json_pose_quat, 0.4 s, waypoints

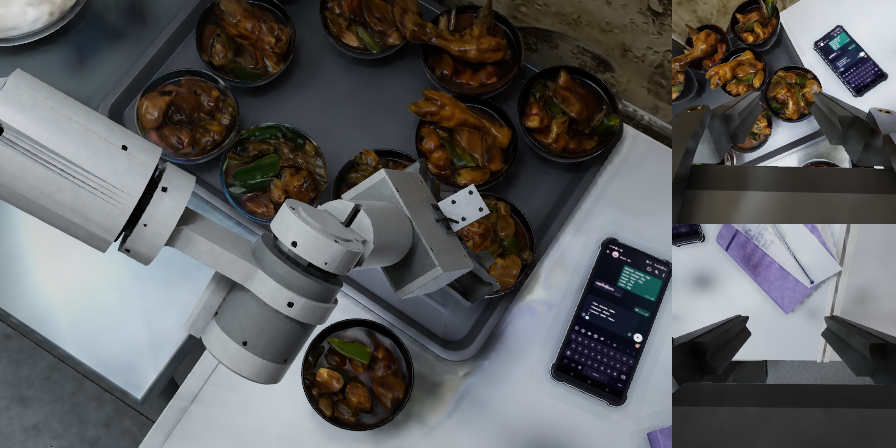R 406 -474 178, 3 1 -100, 0 -100 -1, 74. L 574 -80 130, 47 -13 -87, -46 -88 -12, 55. Camera 236 -162 1043, 29 19 -94, 55 -84 0
{"right": {"position": [0.406, -0.474, 0.178], "rotation": [0.006, -1.000, -0.002, -0.014], "gripper": 0.074}, "left": {"position": [0.574, -0.080, 0.130], "rotation": [0.003, 0.935, -0.247, 0.253], "gripper": 0.055}}

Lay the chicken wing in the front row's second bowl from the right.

{"right": {"position": [0.405, -0.474, 0.178], "rotation": [0.005, -1.000, -0.002, -0.014]}, "left": {"position": [0.601, -0.061, 0.150], "rotation": [0.040, 0.906, -0.311, 0.284], "gripper": 0.074}}
